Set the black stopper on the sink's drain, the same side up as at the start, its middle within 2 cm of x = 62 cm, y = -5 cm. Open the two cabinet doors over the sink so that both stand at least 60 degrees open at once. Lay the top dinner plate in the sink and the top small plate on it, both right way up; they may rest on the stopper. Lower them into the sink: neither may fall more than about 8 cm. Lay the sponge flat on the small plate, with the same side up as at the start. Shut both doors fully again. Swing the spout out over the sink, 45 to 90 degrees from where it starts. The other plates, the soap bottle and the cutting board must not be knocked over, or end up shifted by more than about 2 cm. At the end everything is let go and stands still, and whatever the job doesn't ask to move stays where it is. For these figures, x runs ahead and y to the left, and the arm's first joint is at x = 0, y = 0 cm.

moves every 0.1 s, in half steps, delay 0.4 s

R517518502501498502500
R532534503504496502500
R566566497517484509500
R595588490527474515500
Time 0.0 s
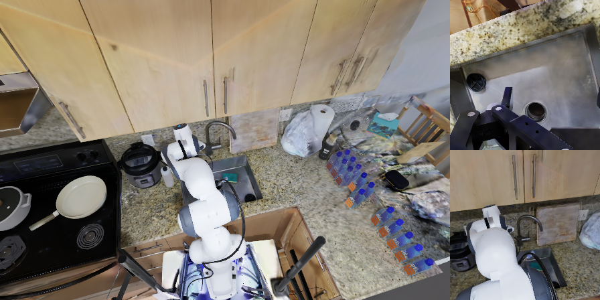C550 R463789438520596480402521503089e486695340

R628606472540456522500
R645614456548442526500
R651618454545434526500
R651620457541428524500
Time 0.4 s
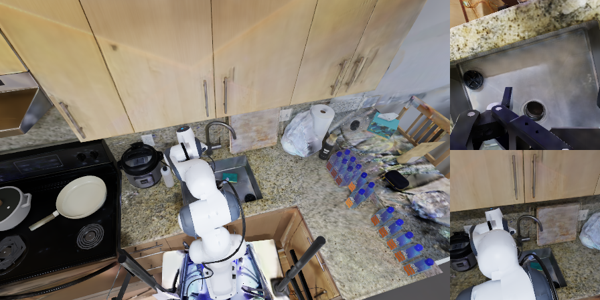C550 R468797439517597485402517499089e487695337

R641622480527428515500
R633626506515430509500
R625630535500434500500
R625638560491438492500
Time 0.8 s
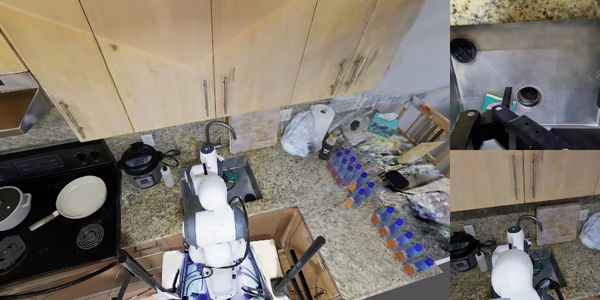C550 R490817436504600508404506472089e492695329

R628646581481440482500
R633652594476442475500
R633658604472444471500
R633662607471446469500
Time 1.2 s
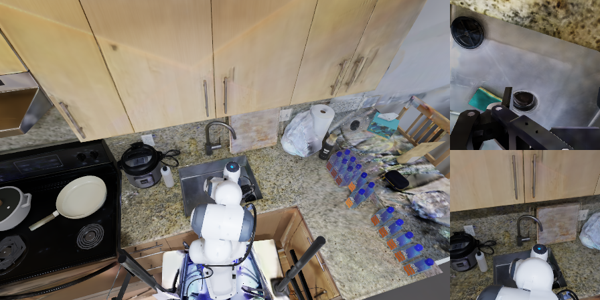C550 R510834435496599513418504442089e496696340

R621656599472454471500
R608646588475460474500
R581618569483470481500
R557594555487478487500
